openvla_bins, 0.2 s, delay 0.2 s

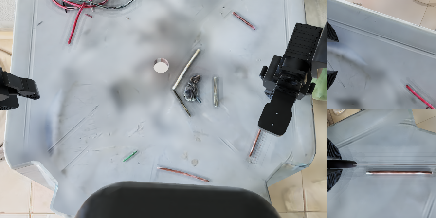R 256 -30 847, 16 25 96, -90 -35 24, 14. L -274 -23 757, 27 10 96, 91 -34 -22, 41. Camera 851, 2 -20 -98

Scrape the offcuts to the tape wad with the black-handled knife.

132 132 134 128 129 130 0 128 128 128 128 128 128 115
